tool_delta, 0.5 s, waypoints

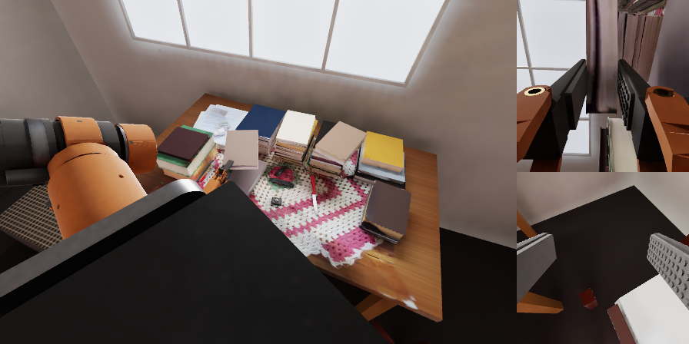R 737 746 31, 58 66 48, 64 0 -77, 73. L -109 720 653, 39 -1 92, 3 100 -1, 23. Base. Head 50 49. Camera 868, 0 76 65, 100 0 0

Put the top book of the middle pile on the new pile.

R500500500 L492575429489510501477 B500500501
